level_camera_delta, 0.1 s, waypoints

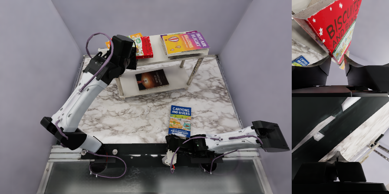R 130 836 184, -53 82 20, -77 -57 28, 0. L -51 459 483, 7 50 86, 4 -87 50, 43. Camera 851, 0 87 49, 100 0 0

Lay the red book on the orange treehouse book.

R500500500501501500500 L495495480503495501501
